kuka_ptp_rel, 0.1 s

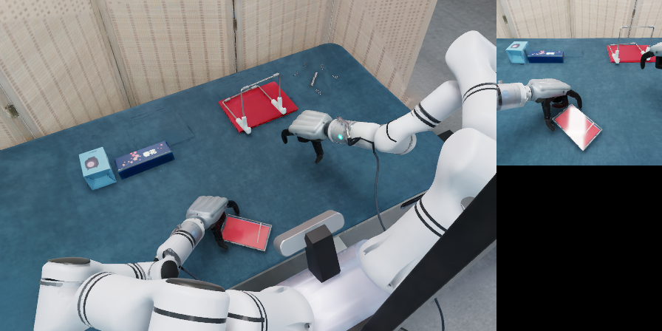R joints 46 -69 8 -106 -37 48 -52, 412 -225 95, -12 28 -95, 92 39 0, 98, tips -23 72 134, -35 158 136, -34 87 88, -48 86 75, -63 84 62. L joints -44 -96 -9 -79 78 33 -8, 322 41 13, -44 -47 -77, 73 -69 0, 96, tips 13 76 133, 27 162 137, 35 91 91, 42 91 65, 60 93 55. Camera -133 231 940, 53 -28 -80, -46 -89 1

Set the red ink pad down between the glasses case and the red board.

R: GRIP(103.6)
L: PTP_REL {A1 0.02, A2 -0.43, A3 0.04, A4 0.66, A5 0.42, A6 0.17, A7 -0.52}
L: GRIP(93.7)
